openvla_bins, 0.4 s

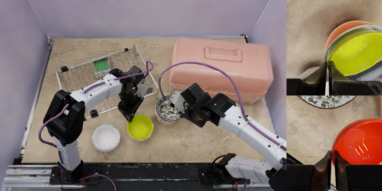R 211 93 886, -10 14 98, 49 -85 18, 4. L -55 100 964, 24 57 79, 77 39 -51, 5. Camera 966, -2 -48 -88

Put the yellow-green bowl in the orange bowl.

98 129 78 131 114 103 0 122 104 88 129 128 128 0
